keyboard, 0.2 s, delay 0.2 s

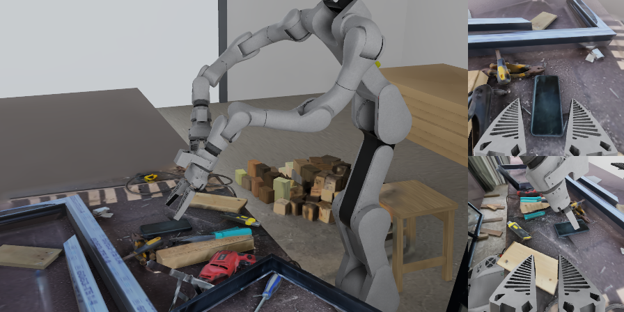R -121 741 1913, 4 76 -64, -99 -3 -10, 51. L -211 813 1688, -55 81 -20, -35 -1 94, 104. Camera 888, 0 34 94, 100 0 0

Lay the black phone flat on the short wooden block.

R> a7 r4 w12 k1 e4 l1 z2 L> a1 r1 w3 z2
